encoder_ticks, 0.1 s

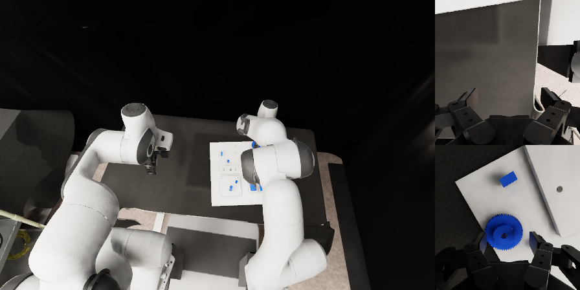R joints 22 39 -19 -103 20 139 54, 646 -206 48, 0 1 -100, -96 29 1, 60. L joints 0 -40 0 -153 0 112 45, 327 250 316, -2 -1 -100, -100 0 2, 85. Camera -81 -23 1156, 53 4 -85, 10 -100 2
2299,2497,1827,871,2270,3634,2659,60,2052,1588,2050,302,2043,3322,2563,85

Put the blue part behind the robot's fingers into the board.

2293,2517,1831,886,2274,3640,2657,60,2052,1588,2050,302,2043,3322,2563,85
